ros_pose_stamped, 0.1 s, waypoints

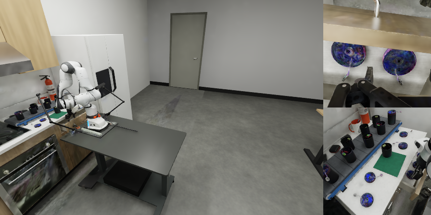R 328 25 123, 17 2 -99, -17 98 -1, 83. Camera -1264 1089 1081, 33 -83 -45, -93 -37 0
pose: {position: {x: 0.3277, y: 0.0253, z: 0.1231}, orientation: {x: -0.087, y: 0.993, z: 0.002, w: 0.086}}
gripper: {position: 0.0829}

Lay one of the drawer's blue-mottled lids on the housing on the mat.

pose: {position: {x: 0.3292, y: 0.0297, z: 0.0864}, orientation: {x: -0.088, y: 0.993, z: 0.010, w: 0.080}}
gripper: {position: 0.0832}
